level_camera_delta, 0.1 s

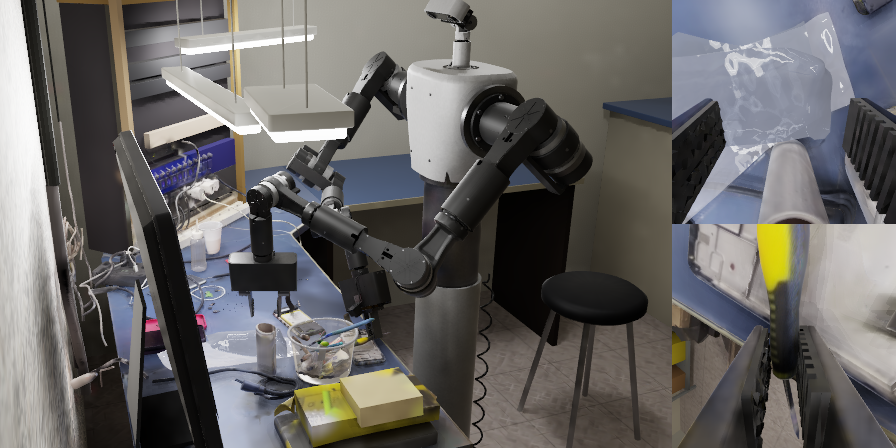R 92 848 1567, 23 87 -44, -54 49 68, 12. L -158 760 1515, 0 98 17, 100 0 0, 54. Camera 875, 0 34 94, 100 0 0

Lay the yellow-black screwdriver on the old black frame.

R500502501500500500488 L500500500500500500499
